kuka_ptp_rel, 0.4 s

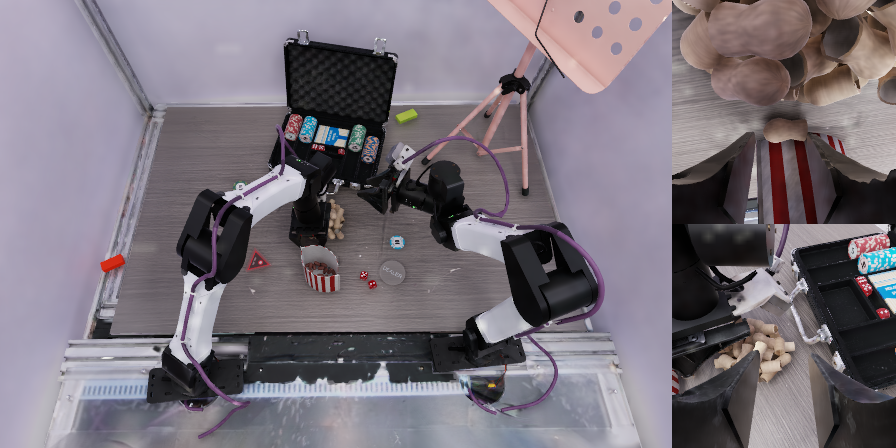R joints 14 86 34 41 -40 -6, 357 -101 165, 56 82 -14, 82 -57 -1, 38. L joints -38 127 98 -60 6 -27, 288 36 29, -6 -9 -99, -18 -98 10, 41. Camera -154 18 955, 47 -4 -88, -10 -99 0

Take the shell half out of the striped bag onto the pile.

R: GRIP(37.9)
L: PTP_REL {A1 -0.03, A2 0.10, A3 0.05, A4 -0.03, A5 0.00, A6 0.02}
L: GRIP(40.8)
